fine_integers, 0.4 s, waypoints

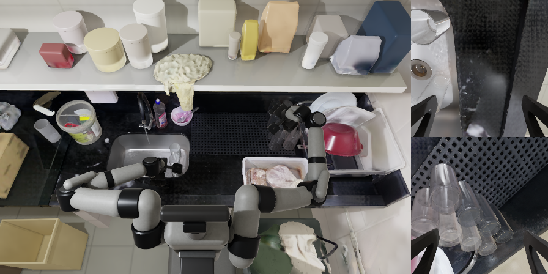R 528 -373 242, 34 12 -93, 65 68 33, 89. L 298 191 97, -3 1 -100, -100 -2 3, 89. Camera -172 -30 1235, 52 1 -85, 1 -100 0
52772,-37273,24239,10942,26318,3596,8932,29822,19096,9720,22371,-21845,-438,8872

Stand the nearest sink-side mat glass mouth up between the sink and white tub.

52216,-37425,21103,10423,27466,1036,8932,29822,19096,9720,22371,-21845,-438,8872
